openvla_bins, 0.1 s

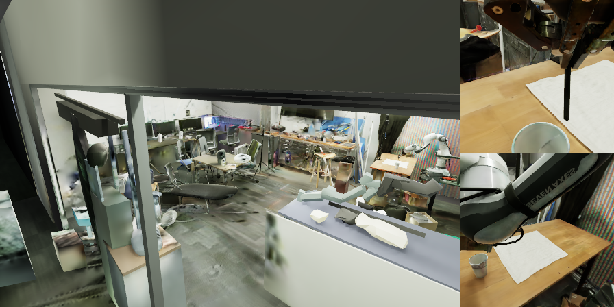R 2998 59 4162, -15 54 83, 97 -9 23, 5. Camera 1471, 0 -96 -29

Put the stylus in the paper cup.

128 128 128 128 128 128 1
